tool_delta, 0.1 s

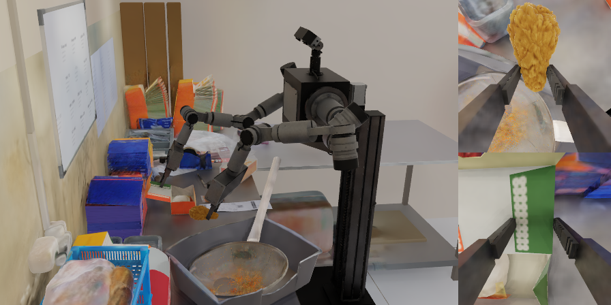R -284 806 1838, -43 90 -9, -11 5 99, 46. L -55 700 1349, -36 91 22, 46 -3 89, 31. Camera 885, 0 34 94, 100 0 0

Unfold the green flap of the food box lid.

R500500499500504500497 L500500500500500500497
